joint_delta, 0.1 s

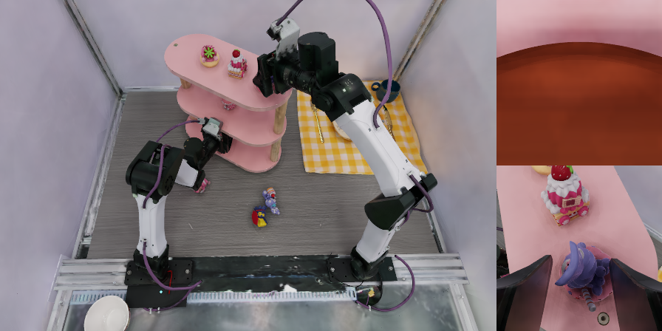R joints 33 101 123 -40 -5 -1, 406 -18 409, 74 60 -31, 63 -78 -1, 56. L joints -19 122 45 77 14 1, 473 103 84, 84 -54 1, -54 -84 -1, 40. Camera -174 26 955, 50 0 -87, -1 -100 -1

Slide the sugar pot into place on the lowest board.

R500500500500500500501 L501499499506501496460
